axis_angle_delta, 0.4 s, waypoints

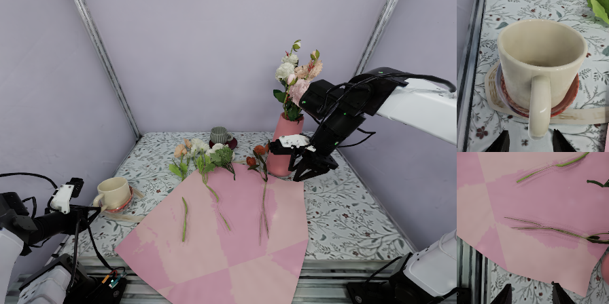R 221 -163 245, -4 39 -92, 100 5 -2, 37. L 191 456 99, 75 -10 -65, -11 -99 3, 38. Camera -91 8 579, 77 2 -64, 2 -100 -1

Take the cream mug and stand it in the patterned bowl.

right gripper: 3.8
left position: -1.8 0.0 8.9; rotation: 0.32 -0.66 -0.67 3.3; gripper: 3.8
